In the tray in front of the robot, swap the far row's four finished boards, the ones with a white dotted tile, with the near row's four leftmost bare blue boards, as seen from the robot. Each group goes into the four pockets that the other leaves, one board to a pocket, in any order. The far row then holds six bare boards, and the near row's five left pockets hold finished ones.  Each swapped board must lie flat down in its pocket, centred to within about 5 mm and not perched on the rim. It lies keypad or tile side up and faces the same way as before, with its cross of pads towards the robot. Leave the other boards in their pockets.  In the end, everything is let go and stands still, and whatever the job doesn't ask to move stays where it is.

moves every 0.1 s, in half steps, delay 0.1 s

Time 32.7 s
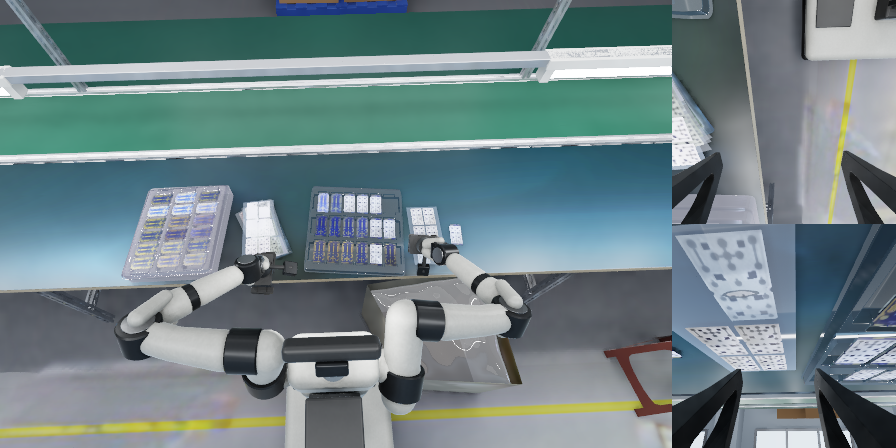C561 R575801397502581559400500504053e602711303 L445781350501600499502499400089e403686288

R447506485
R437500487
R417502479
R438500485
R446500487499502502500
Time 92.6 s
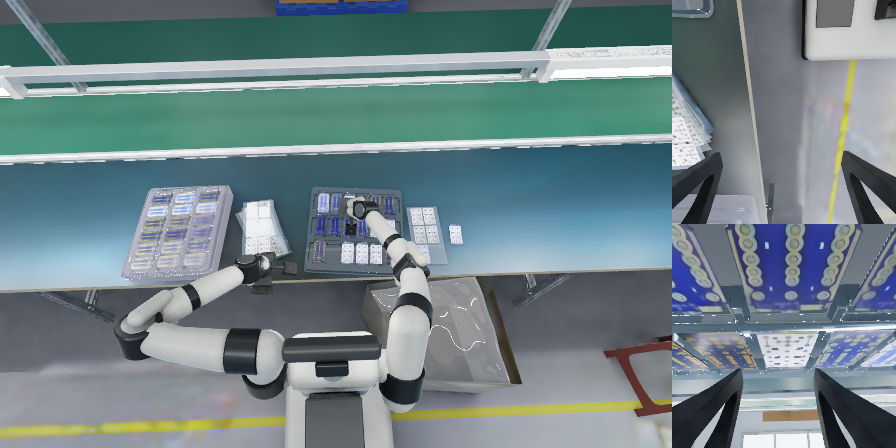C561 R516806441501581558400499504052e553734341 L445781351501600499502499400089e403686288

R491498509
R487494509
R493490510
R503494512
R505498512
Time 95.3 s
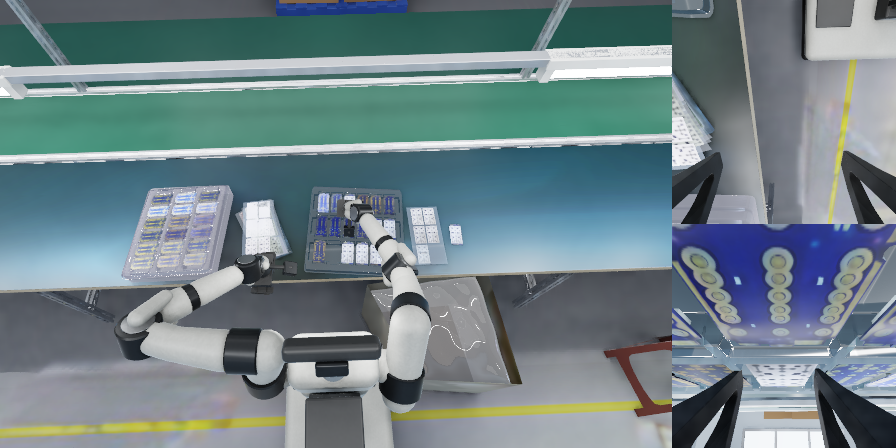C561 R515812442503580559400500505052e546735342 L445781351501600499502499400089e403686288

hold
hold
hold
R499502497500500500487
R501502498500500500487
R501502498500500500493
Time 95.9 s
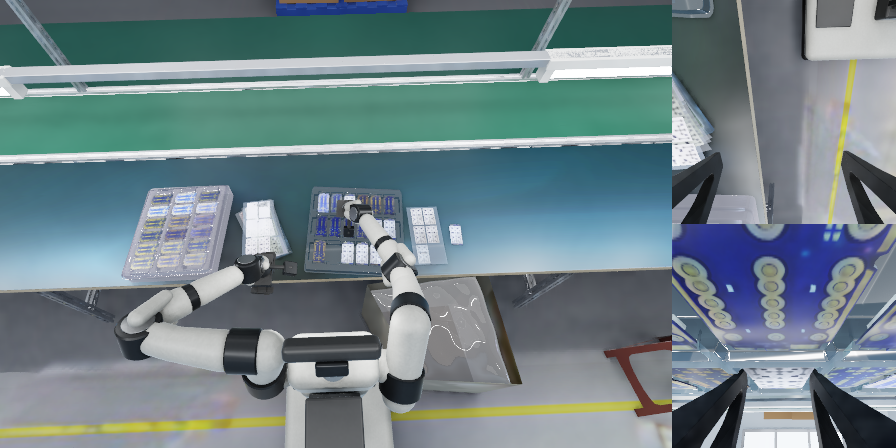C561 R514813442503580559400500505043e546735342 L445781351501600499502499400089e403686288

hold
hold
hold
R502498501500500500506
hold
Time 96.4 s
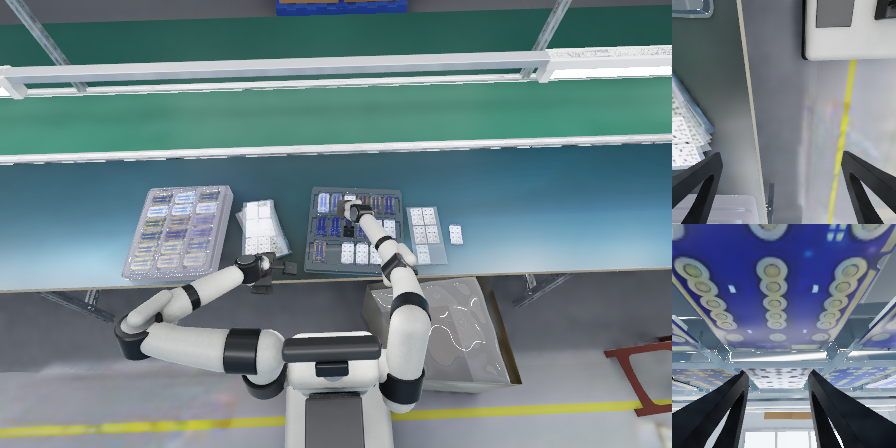C561 R514813442503580559400500506043e546735341 L445781351501600499502499400089e403686288

R502488501
R502480501
R502472501
R503470499
R498468486
R492470471
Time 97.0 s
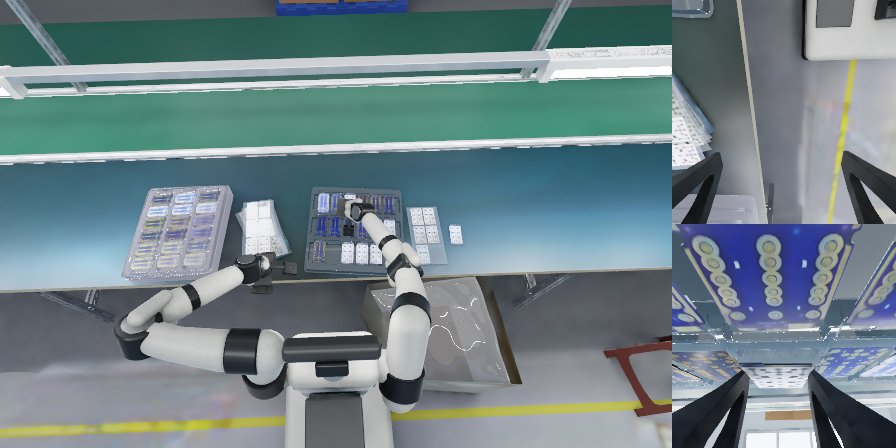C561 R514807441502581559400498506043e552735340 L445781351501600499502499400089e403686288

R489482450
R492488438
R497502447
R497504447
R489500441
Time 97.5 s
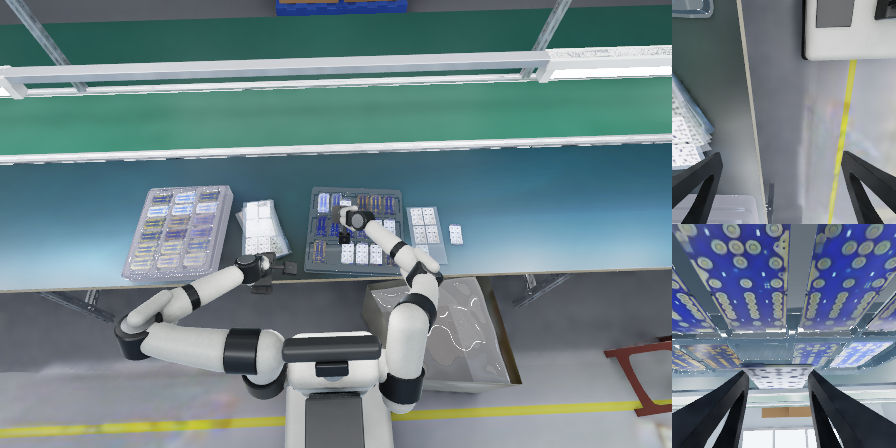C561 R510804429503580559400499506043e565737335 L445781351501600499502499400089e403686288

R479500430
R489504455
R494504457
R490500446
R477498429
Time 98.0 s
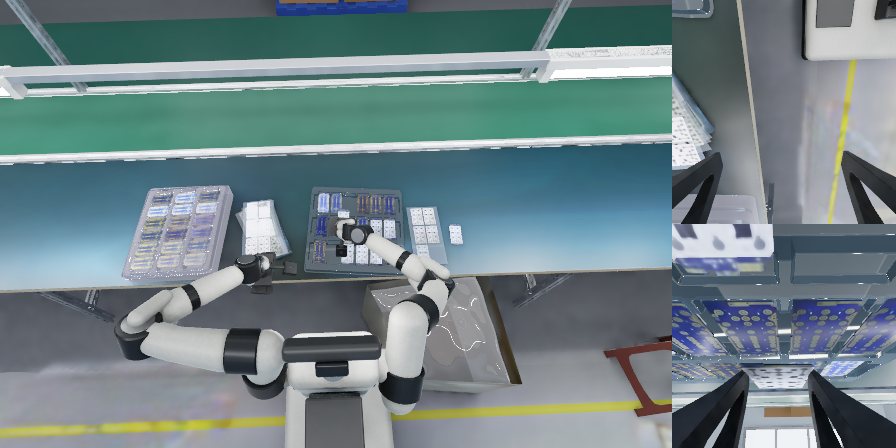C561 R506803415503580560400499506043e572739330 L445781351501600499502499400089e403686288

R485504453
R492504456
R489500446
R476498430
R484502455
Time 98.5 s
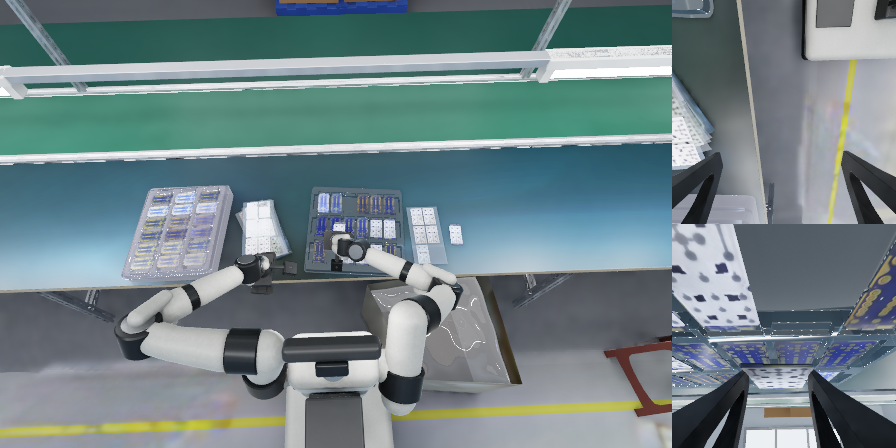C561 R500804399502581559400498505043e576740326 L445781351501600499502499400089e403686288

R494504466
R496504467
R488502461
R488504465
R496500485
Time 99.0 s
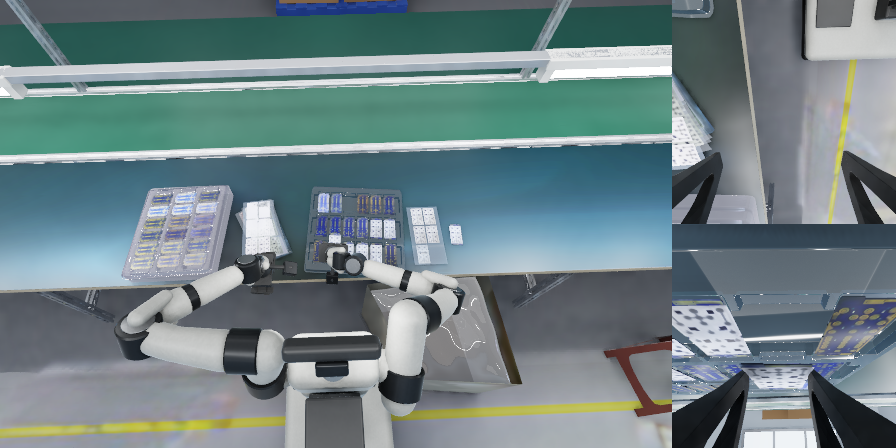C561 R498805390502581559400499505043e578742324 L445781351501600499502499400089e403686288

R497504488
R497504488
R496508485
R496506489
R498500495
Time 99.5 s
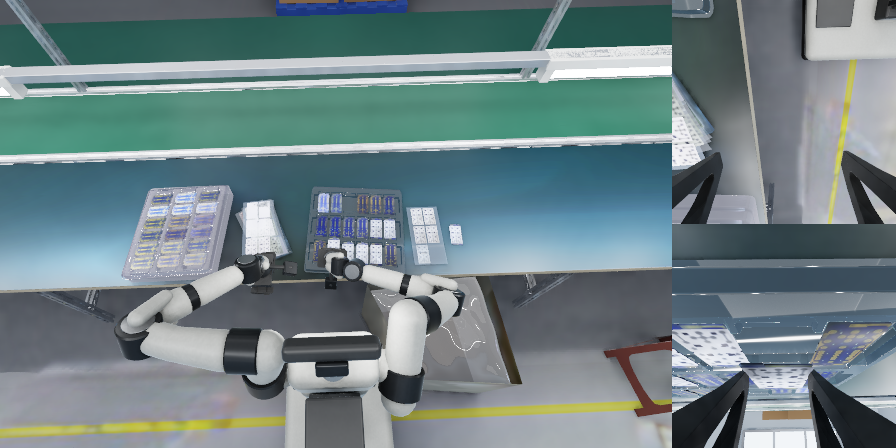C561 R498807387502581559400499506043e578743323 L445781351501600499502499400089e403686288

R499504497501498498500
R499506502
R499510502
R500512500
R496510498
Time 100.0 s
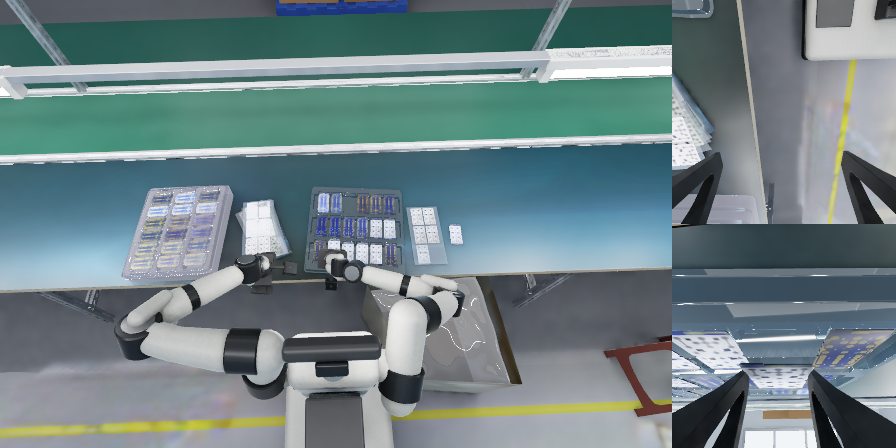C561 R498808387503581559400500506043e578744322 L445781351501600499502499400089e403686288

R494502499
R495500502
R495500502
R495500502
R495500502
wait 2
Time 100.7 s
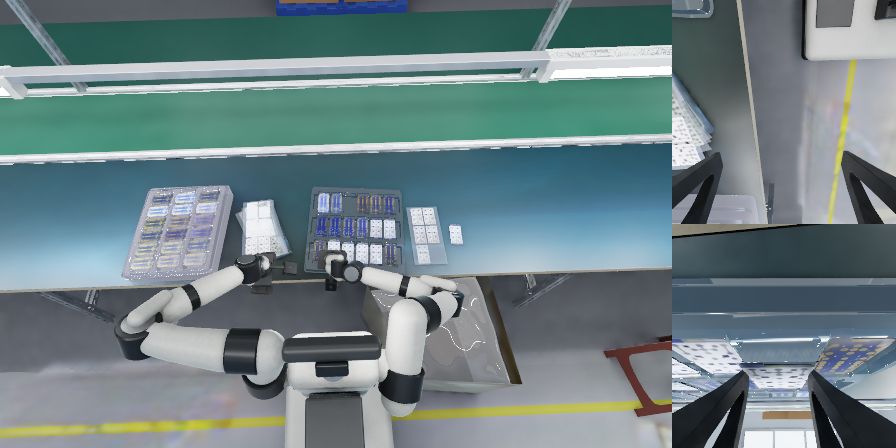C561 R498809387503581559400500505043e578745322 L445781351501600499502499400089e403686288

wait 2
R500506500
R500512500
R501510498
R499510497
R498510499
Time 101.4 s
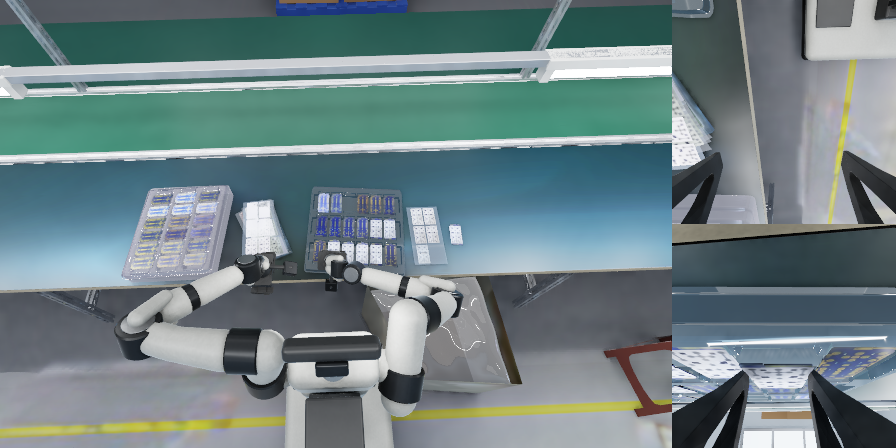C561 R498810387503581559400500505043e577745322 L445781351501600499502499400089e403686288

R500514500
R501510498
R500506500
R500504500
hold
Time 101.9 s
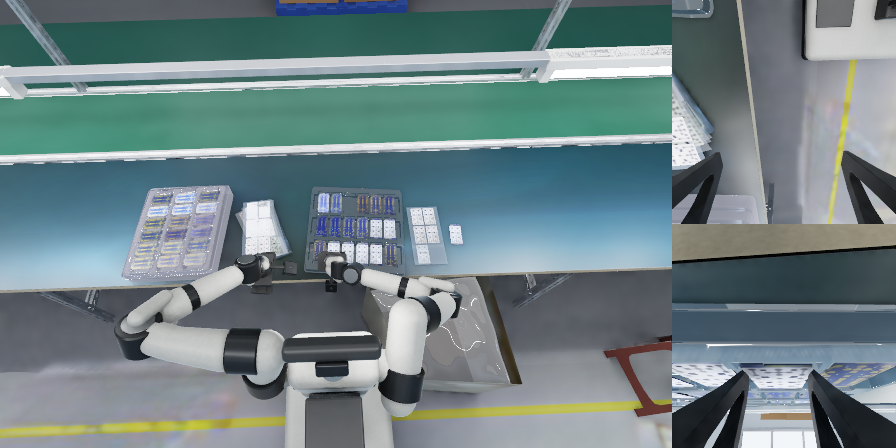C561 R498812387503581559400500505043e577746322 L445781351501600499502499400089e403686288

hold
hold
hold
R500502500500500500514
R500500500501500498508
hold
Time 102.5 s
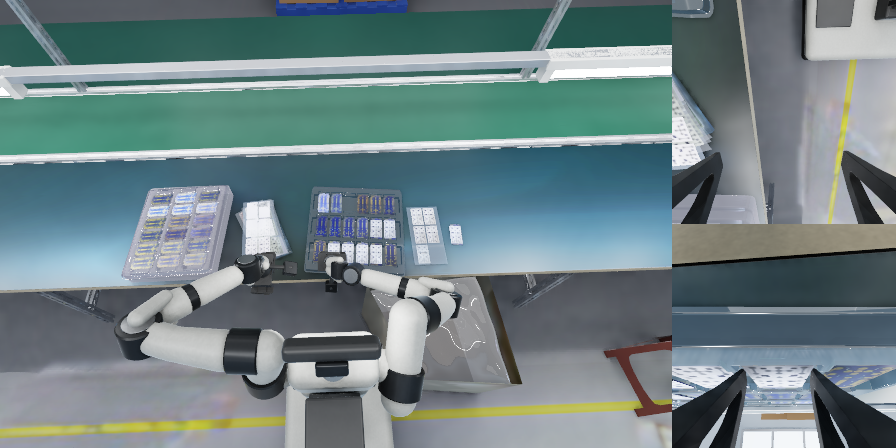C561 R498813387503581559400500505052e577746322 L445781351501600499502499400089e403686288

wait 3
R501498503
R503496504
R504484502
R504474502
R489466499
R474462503
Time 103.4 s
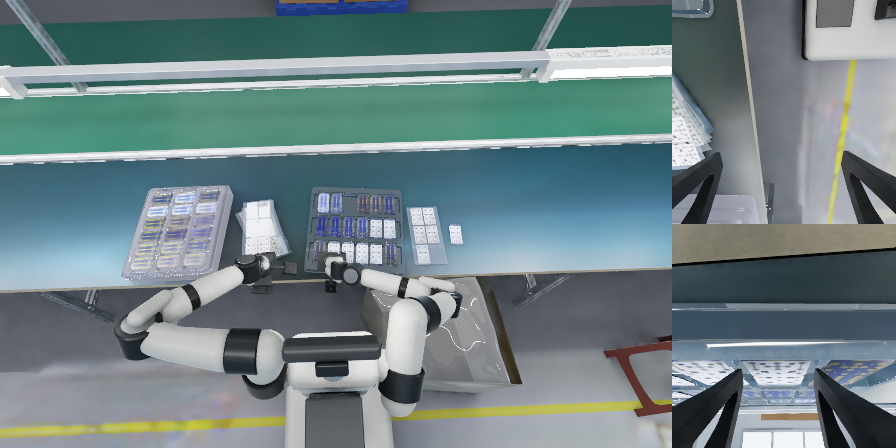C561 R497810386503581559400500505052e576746323 L445781351501600499502499400089e403686288

R457474501
R449484500
R455494500
R475500501
R482504500500500500500
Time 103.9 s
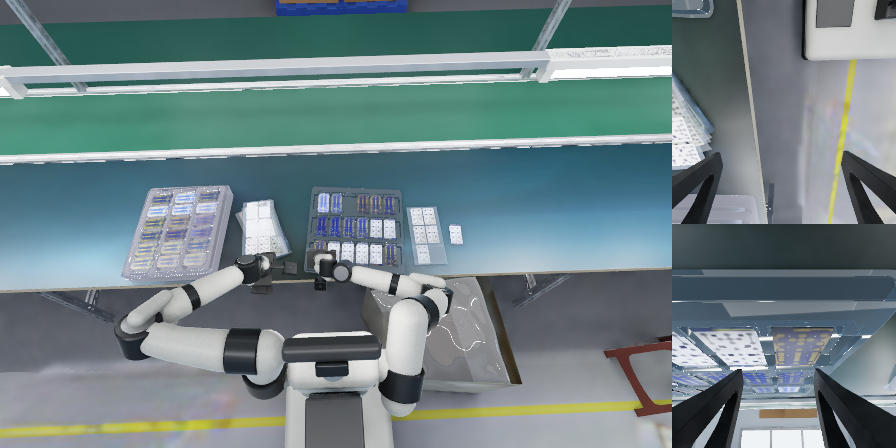C561 R487806387502581559400499505052e571747325 L445781351501600499502499400089e403686288

R482506500
R484506501
R487506500
R493504501
R499508502
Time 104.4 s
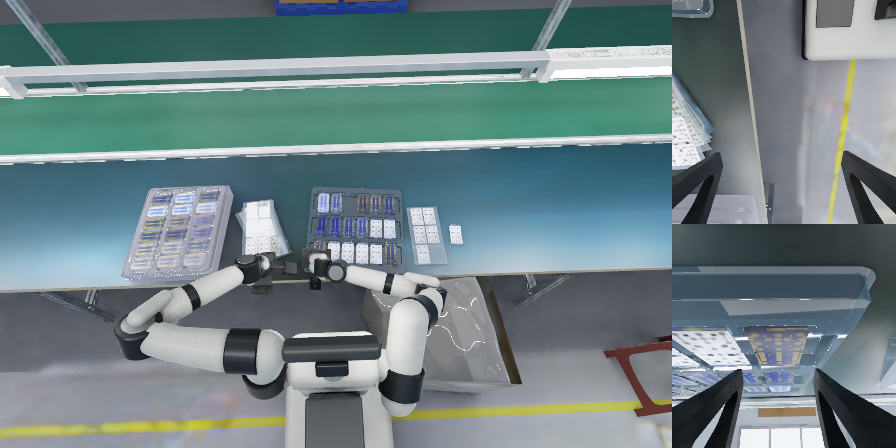C561 R483806387502580560400499505052e568749326 L445781351501600499502499400089e403686288

R502512501
R503514499
R501512498
R499508497
R496504498
